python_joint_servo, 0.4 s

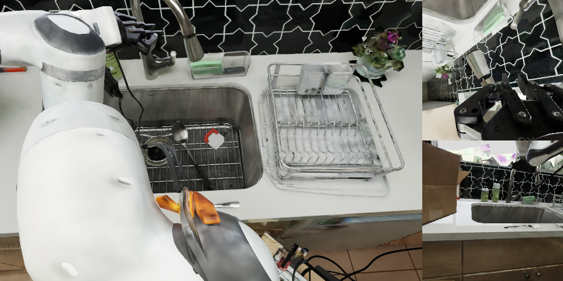R joints 26 21 -49 -91 -50 120 102, 637 -362 305, 2 -89 -46, 98 -6 16, 24. Camera 154 -13 741, 33 -40 -86, -76 -65 1
arm.servo_j([0.458, 0.370, -0.859, -1.580, -0.869, 2.090, 1.775])
arm.gripper.move(0.024)

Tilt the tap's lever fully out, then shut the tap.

arm.servo_j([0.385, 0.615, -0.856, -1.451, -0.769, 2.073, 2.072])
arm.gripper.move(0.033)
